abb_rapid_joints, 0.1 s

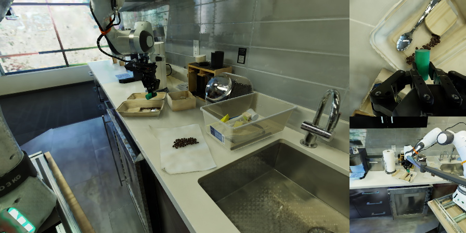R joints 20 43 8 -92 -10 133 32, 617 310 90, 0 -2 -100, 0 100 -2, 28. Camera 82 -434 418, 61 65 -46, 71 -70 -5
MoveAbsJ [20.1,42.7,8.0,-91.8,-9.7,133.4,32.1], vmax, fine, tool0;
g_MoveTo 28.4;

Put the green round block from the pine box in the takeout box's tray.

MoveAbsJ [22.2,40.5,6.3,-96.3,-11.5,135.2,36.1], vmax, fine, tool0;
g_MoveTo 0.0;
